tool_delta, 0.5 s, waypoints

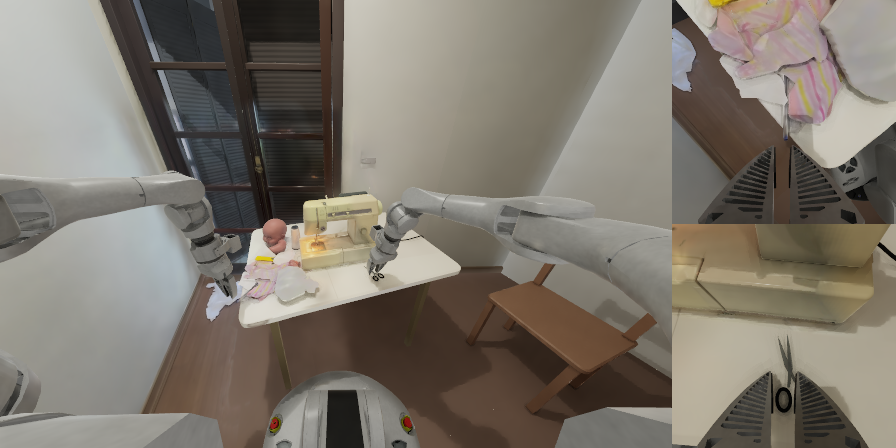R 166 564 641, -12 94 32, 94 0 34, 30. L -375 533 482, 3 100 6, 93 0 -38, 19. Base. Camera 592, 0 46 89, 100 0 0

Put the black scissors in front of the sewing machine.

R510505509505500486501 L500500500500500500499 B500500500
